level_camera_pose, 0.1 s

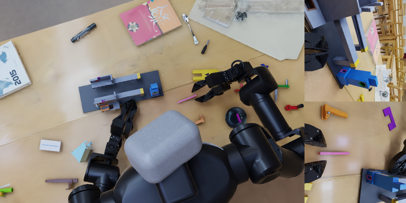R 184 1378 252, -58 78 -22, -35 0 94, 29. L -84 1384 224, 30 41 86, 94 0 -33, 2. Camera 1403, 0 99 16, 100 0 0
R546845313442578478465500594029 L479846306530541586594500467002

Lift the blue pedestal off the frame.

R548842314442578478465500593030 L479848305530543585594500467001
